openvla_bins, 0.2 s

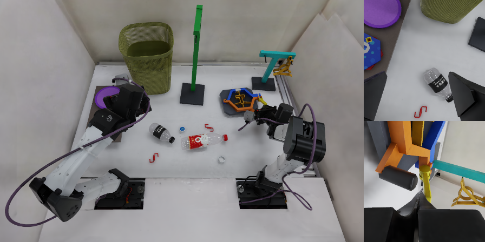R 422 -75 1055, -21 -53 82, -9 -82 -56, 0. L -198 -60 818, -19 -45 87, 95 -31 4, 90. Camera 943, 0 -50 -87

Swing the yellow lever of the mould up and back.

127 114 123 128 128 128 0 128 128 128 128 128 128 255
